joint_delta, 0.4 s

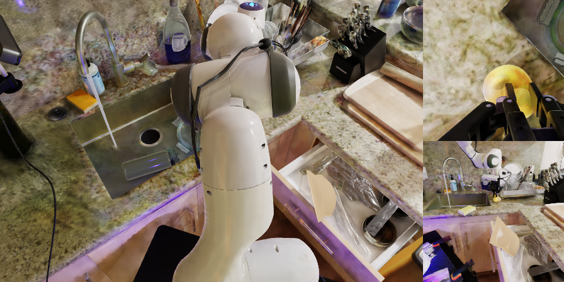R joints 28 36 -17 -92 13 126 -4, 669 165 219, -1 -1 -100, -15 99 -1, 22. Camera -158 12 1023, 58 19 -79, 31 -95 0

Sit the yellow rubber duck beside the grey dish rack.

R499499503494502506493540
